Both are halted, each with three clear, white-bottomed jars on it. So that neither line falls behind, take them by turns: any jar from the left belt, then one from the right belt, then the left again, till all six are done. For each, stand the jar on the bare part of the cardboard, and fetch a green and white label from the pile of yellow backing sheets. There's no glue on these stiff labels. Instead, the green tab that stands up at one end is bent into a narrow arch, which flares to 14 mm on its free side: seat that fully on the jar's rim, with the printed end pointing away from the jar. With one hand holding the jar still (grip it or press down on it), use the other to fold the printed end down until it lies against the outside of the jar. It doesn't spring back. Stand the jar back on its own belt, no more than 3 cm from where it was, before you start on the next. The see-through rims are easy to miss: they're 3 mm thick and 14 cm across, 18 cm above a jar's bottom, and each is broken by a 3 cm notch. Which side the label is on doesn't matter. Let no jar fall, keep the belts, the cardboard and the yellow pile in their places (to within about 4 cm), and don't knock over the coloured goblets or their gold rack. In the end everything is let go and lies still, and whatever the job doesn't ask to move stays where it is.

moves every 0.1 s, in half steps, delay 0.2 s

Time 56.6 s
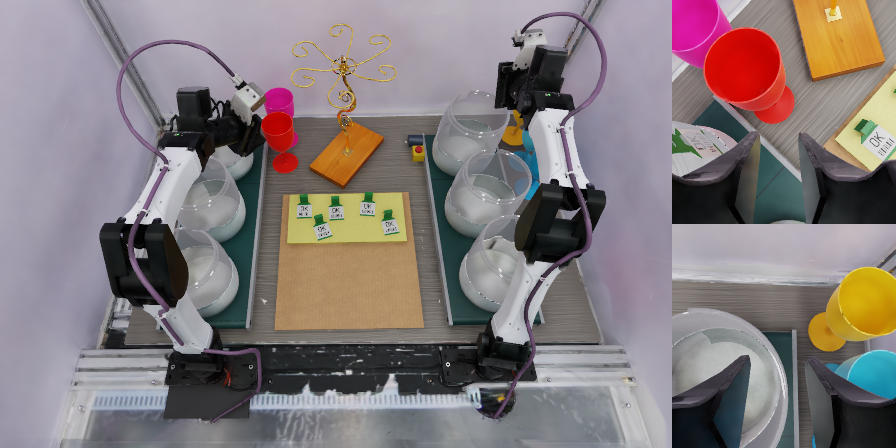C560 R601679443504547588599490500042 L455686416560549563566516426027

L626666417466568517500
L628642425471564518500
L629622436475560521500
L620580457479554525500
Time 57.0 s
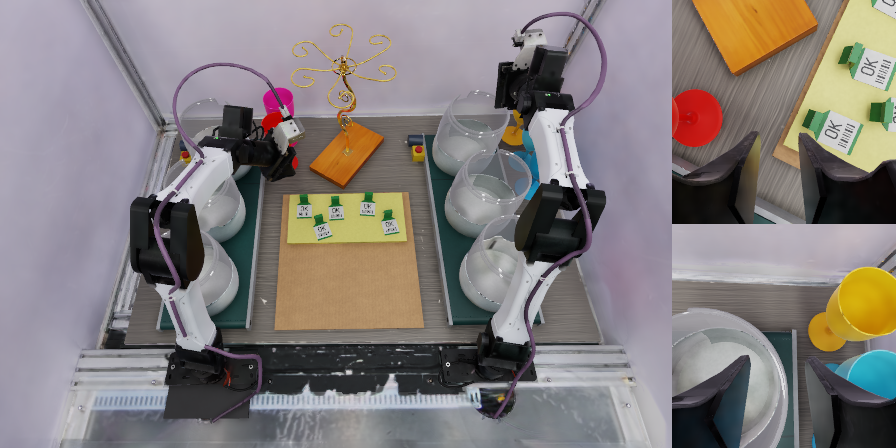C560 R601679443504547588599490500042 L472708408569563536540509409027

L611542478487546530500
L576524485490532528500
L545526478491518525500
L510538469486508521500
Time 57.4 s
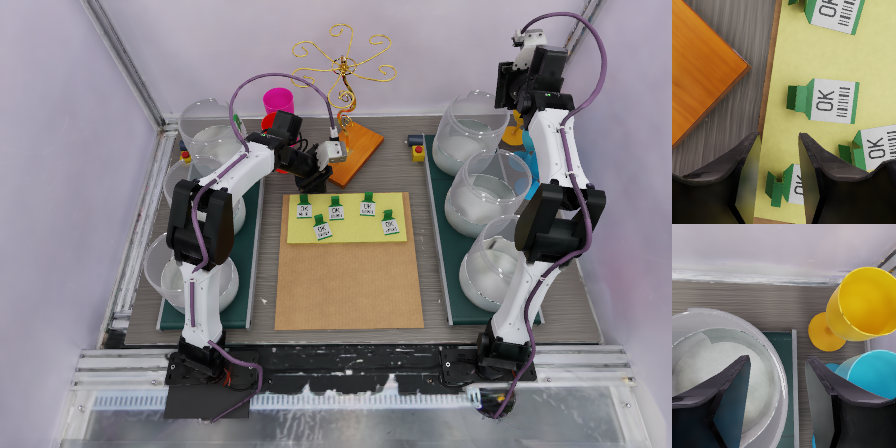C560 R601679443504547588599490500042 L492718405568572515514508401027

L495540471484504516500
L492536482485502510500
L498532483486502508500
L500528484488504507500
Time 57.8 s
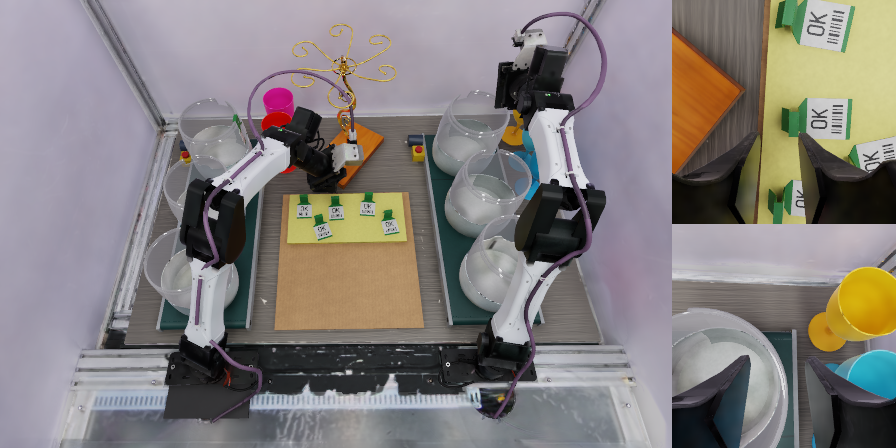C560 R601679443504547588599490500042 L496718403563576513509509401027

L501526486487504505500
L499524487489504504500
L500518488492502502500
L501506490
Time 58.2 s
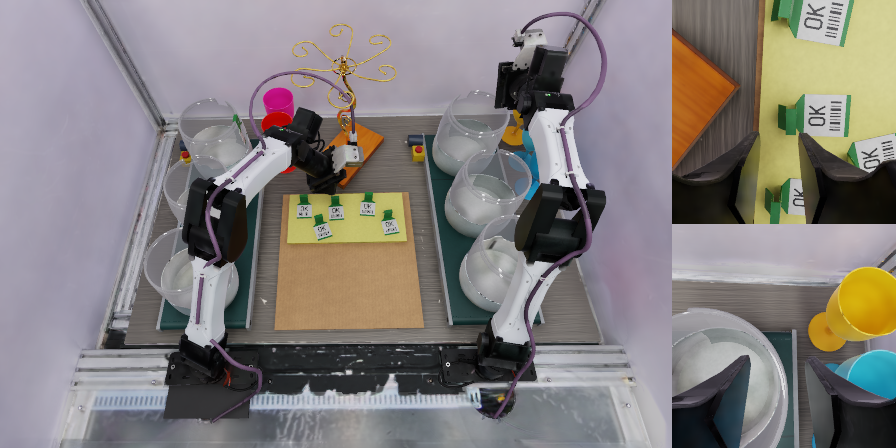C560 R601679443504547588599490500042 L496721402562578510508507401027

L504496495
L501496497
L502496499
L502496499
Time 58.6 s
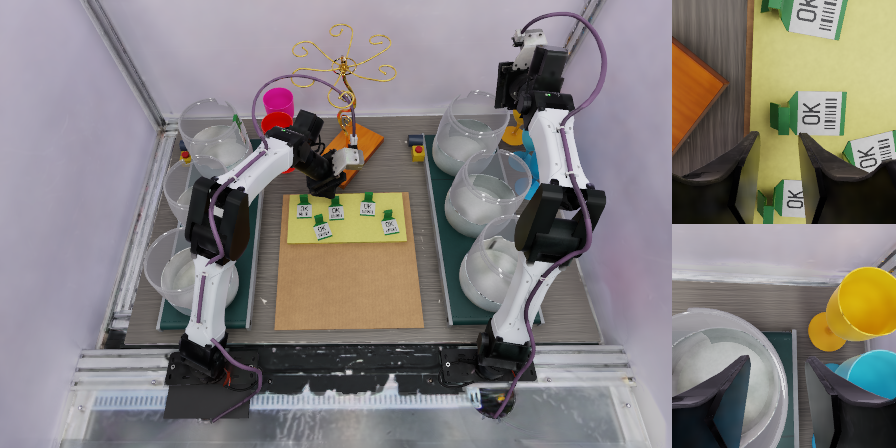C560 R601679443504547588599490500042 L495723401561579508508504400027

L504496498
L504496498
L502496499
L502496499
L502496499
L502496499
L502496499
R507506496497500499500 L506502499500500500500
R512512493496500500500 L513506499498502501500
R514530492491500500500 L514514501496502502500
R514548492488500502500 L516522500495502503500
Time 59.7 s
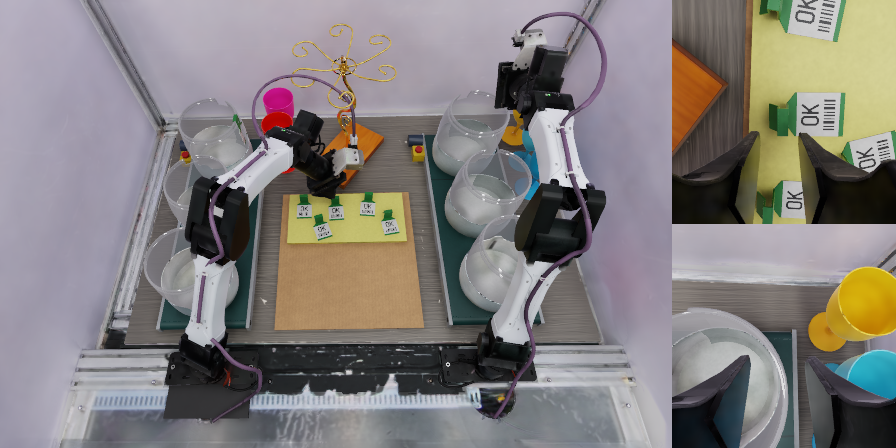C560 R601679442504547588599490500042 L496723401561579507508503400027

R512564493483500502500 L514532501493500504500
R510574497481500503500 L513540502489500506500
R504568500485498501500 L508540502491500505500
R506568503488498502500 L506534503493500504500
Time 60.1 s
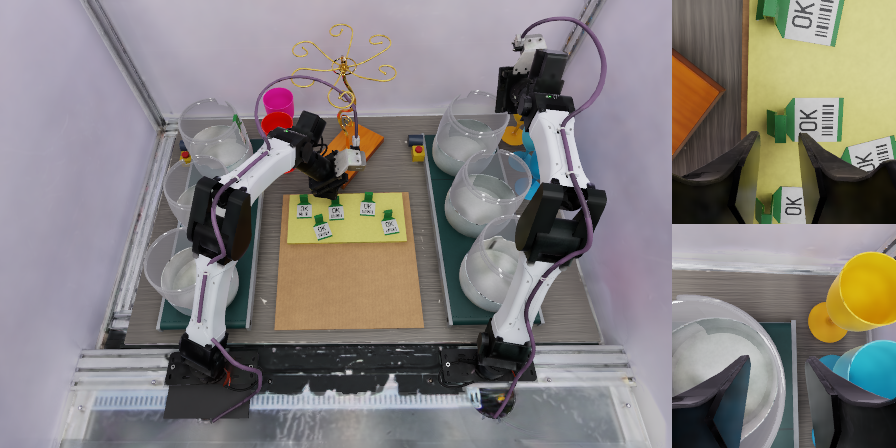C560 R602683441505550586600491500042 L497724401561579506506503400027

R505564504488498502500 L504524500495498503500
R507550508492498502500 L505516502
R507540512 L505518502
R507538512 L505516502
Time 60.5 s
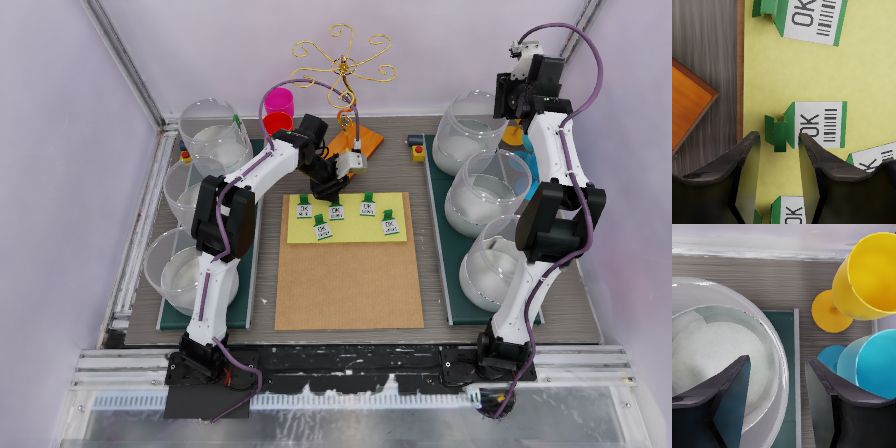C560 R602687440504554584600491501042 L497727401560580504506501400027

R507538512 L505516502
R507538512 L504516503
R506536511 L504516503
R505522509 L504510503
R501504506 L503502505
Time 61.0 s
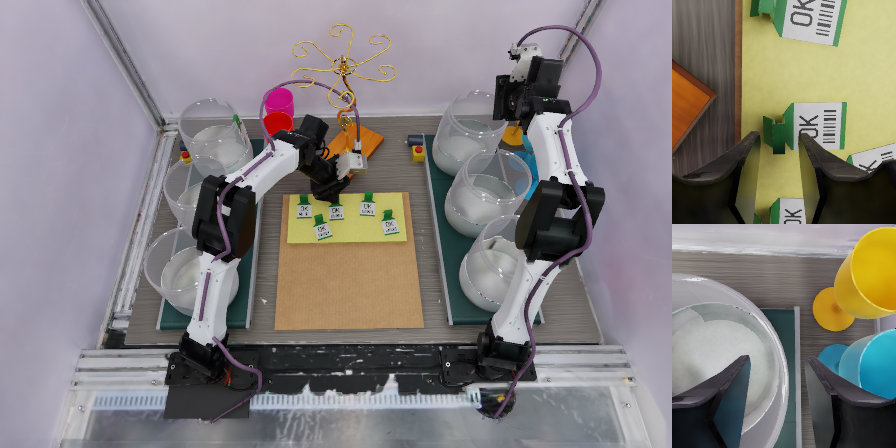C560 R603690440504555583600492501042 L497728401560580504506500400027

R499490503 L501492506
R499488503 L501490506
R498490501 L499494503
R499492498
